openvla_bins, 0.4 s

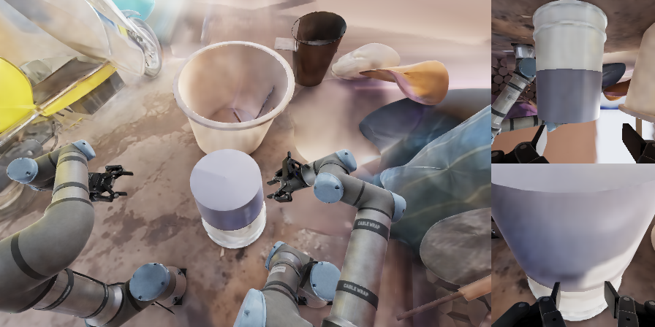R 94 104 859, -69 36 63, 7 -82 56, 56. L -446 77 849, 99 5 15, -5 -81 58, 88. Camera 1058, -2 -56 -83

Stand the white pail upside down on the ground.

151 103 107 128 128 128 254 128 128 128 128 128 128 255
